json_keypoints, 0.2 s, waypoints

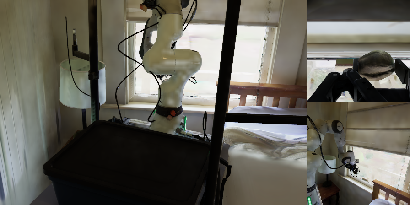R 564 196 87, 37 10 -92, -28 96 0, 61. Camera -1393 -417 872, 86 31 -41, 35 -94 3
{"arm": {"points": [520.1, 183.9, 197.9, 575.5, 157.2, 87.2, 553.1, 234.9, 86.8]}}

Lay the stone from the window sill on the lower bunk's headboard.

{"arm": {"points": [573.1, 60.6, 229.0, 620.8, 51.1, 117.4, 611.4, 90.4, 117.4]}}
